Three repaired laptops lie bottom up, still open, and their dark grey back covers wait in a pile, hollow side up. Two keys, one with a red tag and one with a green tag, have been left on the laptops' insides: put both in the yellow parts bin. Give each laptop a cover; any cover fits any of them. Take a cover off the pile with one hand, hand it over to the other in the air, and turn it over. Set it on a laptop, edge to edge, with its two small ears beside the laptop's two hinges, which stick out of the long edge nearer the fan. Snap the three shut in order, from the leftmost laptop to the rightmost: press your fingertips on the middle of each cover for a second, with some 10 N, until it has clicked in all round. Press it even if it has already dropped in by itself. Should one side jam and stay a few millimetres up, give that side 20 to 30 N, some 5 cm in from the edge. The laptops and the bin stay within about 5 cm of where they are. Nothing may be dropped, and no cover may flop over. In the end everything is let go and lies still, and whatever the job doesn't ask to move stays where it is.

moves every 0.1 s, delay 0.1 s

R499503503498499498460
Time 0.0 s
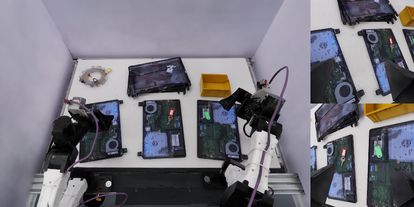C558 R573684362476549584583555492089 L437681350536528589590465475094

R498506506495498497460
R495515515488494491460
R493520523482490486481
R491529530478486478486
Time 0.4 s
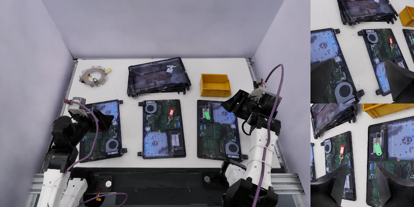C558 R571689365473559576585551491043 L437681350536528589590465475094

R491536531477483473500
R489547525477481468500
R488549521479479466500
R490547517483480467500
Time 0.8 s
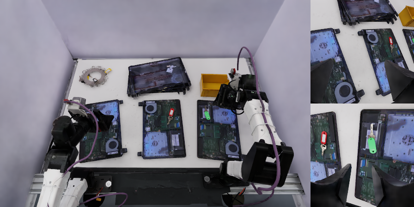C558 R562708374477585547597525501039 L437681350536529589590465475094

R492544514486481470500
R498529511492485476500
R501516511496489481500
R504502510500493488500
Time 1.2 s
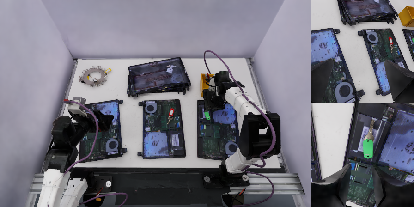C558 R559720375489594532599507514039 L437681350536529589590465475094

R504494510502496492500
R504492508502498495500
R502492506502498497500
R501493505501498498500
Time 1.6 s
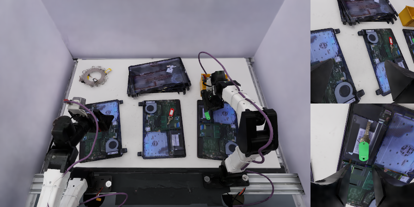C558 R560720377493594532599502516039 L437681350536529589590465475094

R500493505501498498500
R500494505
R500497502
hold
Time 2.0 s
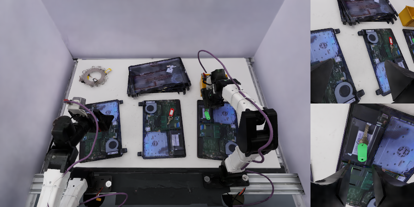C558 R561719378494594533598501517039 L437681350536529589590465475094

hold
hold
hold
hold
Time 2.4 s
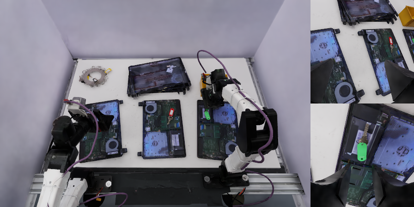C558 R561719378494594533598500518039 L437681350536529589590465475094

R500506500
R500512500
R500522500500501500500
R501528500
R501531498500502500500
R501522500
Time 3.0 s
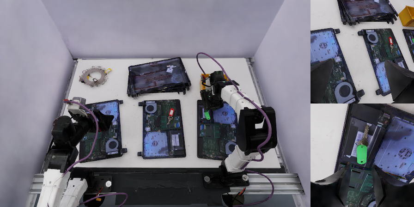C558 R561725377494595531598500518039 L437681350536529589590465475094

R500517502503502500500
R500515503503502500500
R500517501
R500517500
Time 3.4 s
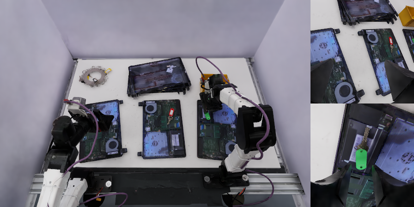C558 R561728378495594532598499517039 L437681350536529589590465475094

R500515499
R500514499
R500514498
R500514498
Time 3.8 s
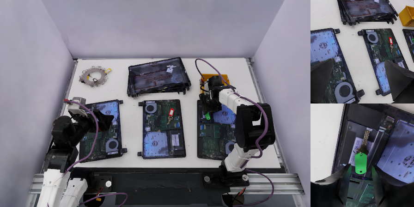C558 R561731378495594533598499517039 L437681350536529589590465475094

R500512497
R500510498
R500508498
R500507497
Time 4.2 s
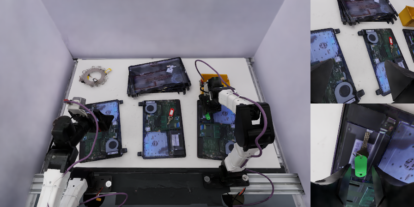C558 R561732379495594533598499517039 L437681350536529589590465475094

R500507496
R500507496
R500506496
R500502499
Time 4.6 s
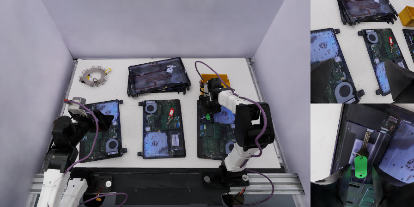C558 R561734378495594533599499517039 L437681350536529589590465475094

hold
hold
R500500500500500501462
R500501500500500501462
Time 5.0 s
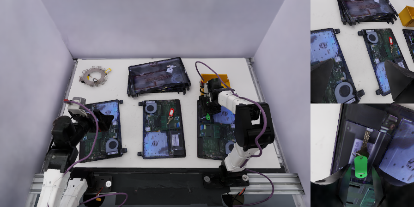C558 R562734378497594533599498516023 L437681350536529589590465475094

R498500499500500501476
R498500499500500501481
R498500499500500501481
R498501499500500501481
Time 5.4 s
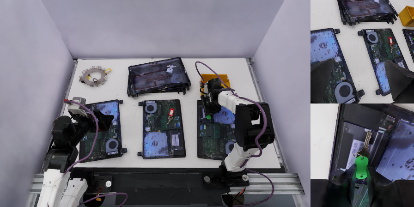C558 R562734378497594534599498516020 L437681350536529589590465475094

R498500499
R498501499
R499501499
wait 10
R499495499
R499490499
R499476499
R499463499501500501490
R500440501502500500490
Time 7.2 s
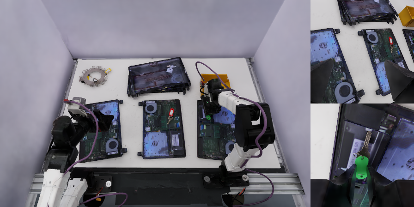C558 R561733376495595531599500515020 L437681350536529589590465475094

R502420507506500498490
R506411521509500496490
R509413527509500495490
R516435541509501493490
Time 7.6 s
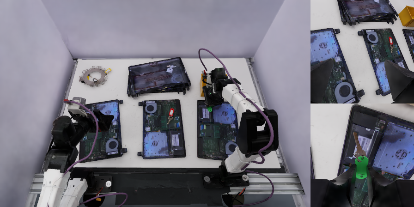C558 R560710384493591541599500515020 L437681350536529589590465475094

R521455553510501491490
R527480564510502489490
R532491572511502487490
R533500574509502488490
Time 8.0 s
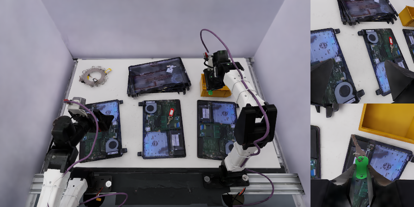C558 R562704403497588548599496514020 L437681350536529589590465475094

R531504576508502489490
R525519557500501491490
R521534537491500493490
R521539517487500494490
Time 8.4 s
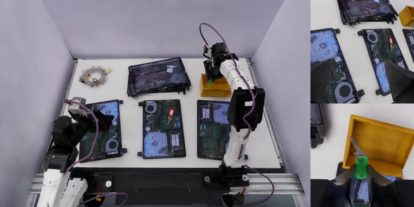C558 R566712419500588547599494513020 L437681350536529589590465475094

R524538507485499494490
R529527500489499495490
R533516501493499495490
R535507501498498495490
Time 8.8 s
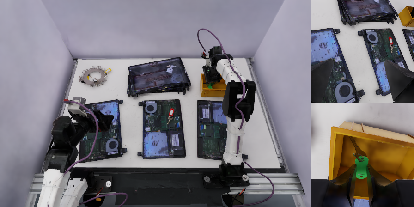C558 R571727419501594533599494512020 L437681350536529589590465475094

R535502504500498496490
R531501505501497496490
R527503504501497496490
R520503504501497496490
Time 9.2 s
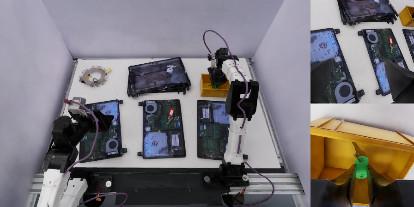C558 R578729419502594533599494512020 L437681350536529589590465475094

R514501503501497496490
R510500503501497496490
R509499503500497496490
R509498502500498497490
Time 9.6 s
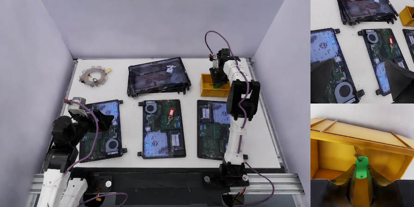C558 R579730420502594533599494512020 L437681350536529589590465475094

R510498502500498497490
R509497502501498497490
R508496503501499497490
R506496503
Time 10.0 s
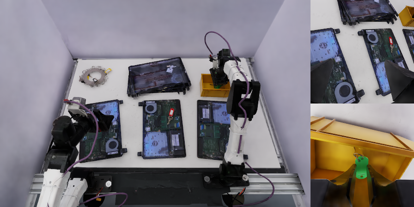C558 R581730420502594533599493515020 L437681350536529589590465475094

R503496503
R502496503
R502497502
R501498501
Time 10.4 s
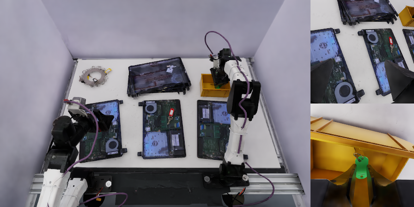C558 R581729420503594534598491515020 L437681350536529589590465475094

hold
hold
hold
hold
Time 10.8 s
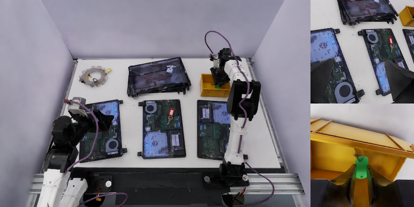C558 R581729420504594534598491515020 L437681350536529589590465475094

hold
R499500500500500501519
R500500500500500500519
R500500500500500500518
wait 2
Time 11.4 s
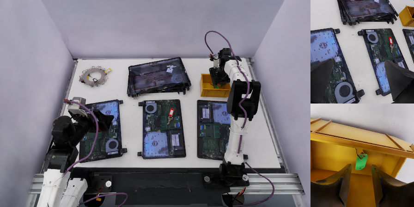C558 R581729420504594534598491515038 L437681350536529589590465475094

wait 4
R499493499501500500500
R499487498503500500500
R499468496507500500500
R499448493512501500500
R480439487511503502500
R460436484509505505500
R437456480501509509500
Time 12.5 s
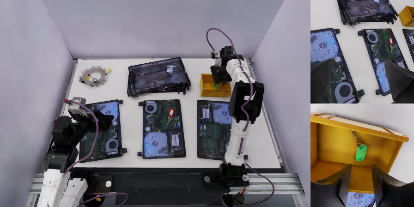C558 R580716419504591542599490512038 L437681350536529589590465475094

R418482471491510512500
R412499463484512512500
R417505458481515511500
R423512453479517509500
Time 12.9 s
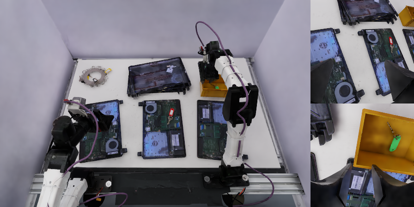C558 R553711412497593535600501507038 L437681350536529589590465475094

R426516449477519507500
R429517443477519504500
R431516441478520502500
R440515442479519499500
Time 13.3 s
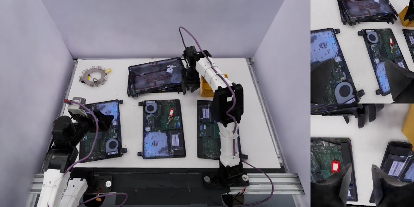C558 R530716399496598517600506493038 L437681350536529589590465475094

R448514446481518498500
R463511458485516498500
R476508467488513498500
R488503478491510499500
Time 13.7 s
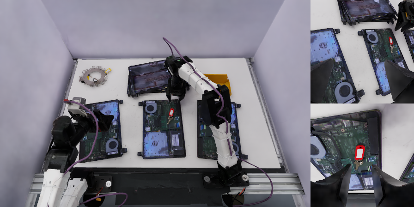C558 R516720387499600505598502481038 L437681350536529589590465475094

R495501485494507499500
R498500489495504500500
R498500489496502500500
R498500490496501500500
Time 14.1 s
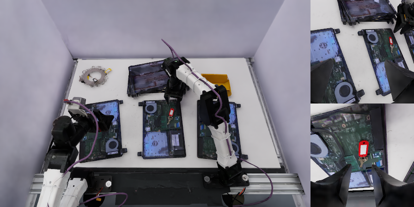C558 R515720386499600503597502476038 L437681350536529589590465475094

R499500490496501499500
R499500490496501499500
R499500492497500499500
R498500495
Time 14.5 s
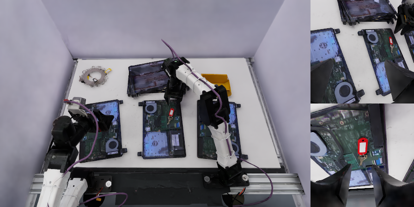C558 R515720384500600500597500475038 L437681350536529589590465475094

R499501498
hold
hold
hold
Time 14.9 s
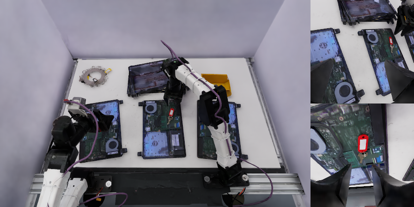C558 R514720383500600499597500475038 L437681350536529589590465475094

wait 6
R500505501500502500500
R500511500500503500500
R500521498500504500500
R500528497500505500500
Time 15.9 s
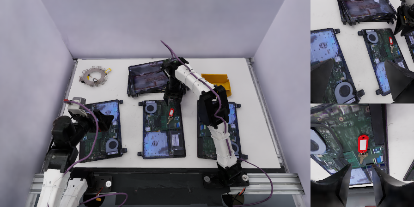C558 R514721383500600499597500474038 L437681350536529589590465475094

R500529496500506500500
R499517500502505501500
R498513502502503501500
R498511502502502501500
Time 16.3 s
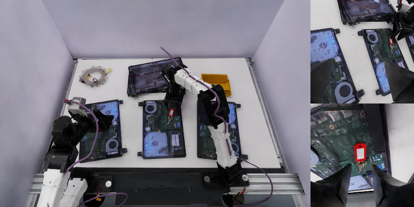C558 R515728382501600498595499470038 L437681350536529589590465475094

R499512500
R501514498
R501513497
R501513498
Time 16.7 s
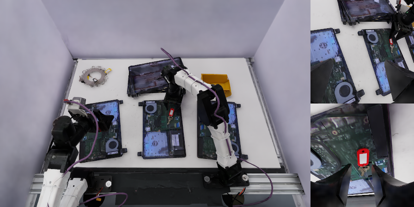C558 R514731383500600499595500470038 L437681350536529589590465475094

R501514498
R501515497
R502513496
R502511496
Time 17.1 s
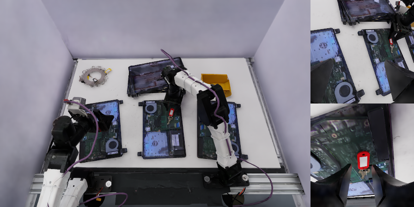C558 R514732383500600500595500470038 L437681350536529589590465475094

R502509496
R502508496
R502508496
R502508496
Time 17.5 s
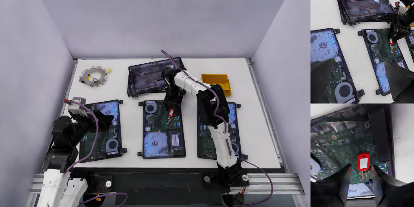C558 R514733383500600500595500470038 L437681350536529589590465475094

R502507496
R501504498
R501502499
hold
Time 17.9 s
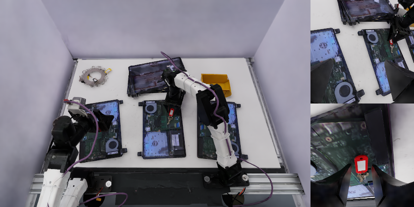C558 R514735382500600499595499469038 L437681350536529589590465475094

hold
hold
hold
R500500500500500500462
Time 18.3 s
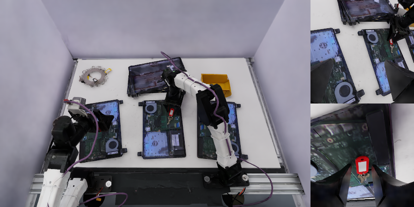C558 R514735382500600499595500469038 L437681350536529589590465475094

R500500500500500500462
R500499500500500500476
R500500500500500500481
R500499500500500500481
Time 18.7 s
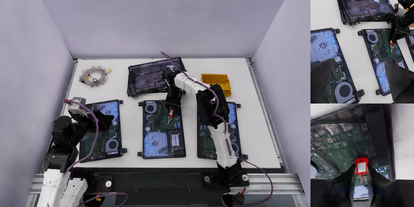C558 R514735382500600499595500469020 L437681350536529589590465475094

R500500500500500500481
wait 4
R500494500
R500488500501500500490
R500472500503500500490
R500456500504500500490
R501431503507501500490
R502409507511501501490
R519401516517501500490
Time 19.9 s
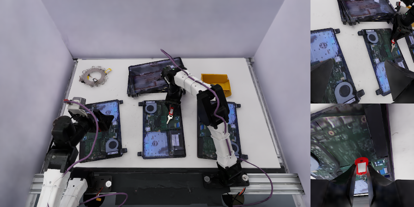C558 R514726383500600501595500468020 L437681350536529589590465475094

R536404520519501499490
R560429529521502497490
R576452540522502495490
R585471549524501495490
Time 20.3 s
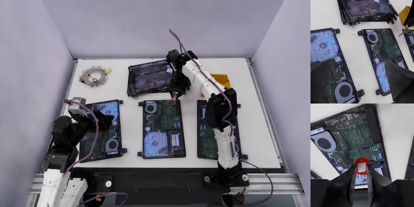C558 R524704390499598518594507466020 L437681350536529589590465475094

R583480554526499495490
R576481558528497495490
R573477562531496496490
R571479564530496496490
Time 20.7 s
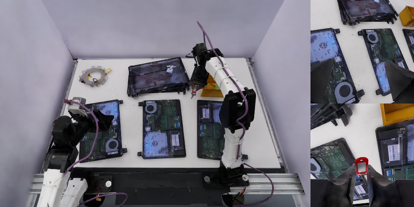C558 R550704403504594533593509463020 L437681350536529589590465475094

R571482564529497496490
R552502554517496498490
R534523543505495499490
R516544529493494501490
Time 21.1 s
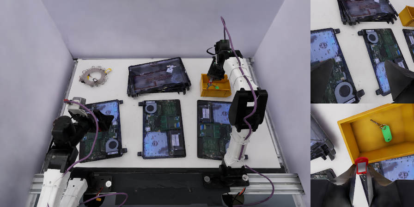C558 R571706416508588546592512462020 L437681350536529589590465475094

R506554521487494502490
R511540511489495502490
R519524506494496501490
R527509504499497500490
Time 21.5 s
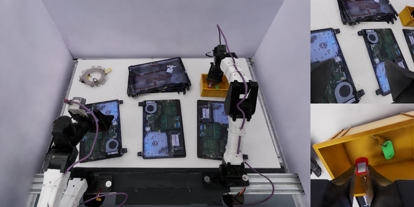C558 R571726420504595531593508464020 L437681350536529589590465475094

R532502507502498500490
R528502508503498500490
R522504508503497500490
R513501509504496500490
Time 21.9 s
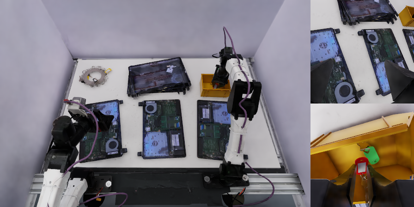C558 R580729419505595530592507462020 L437681350536529589590465475094

R507498510505496500490
R504497509505497500490
R503497508504497500490
R503497507503498500490
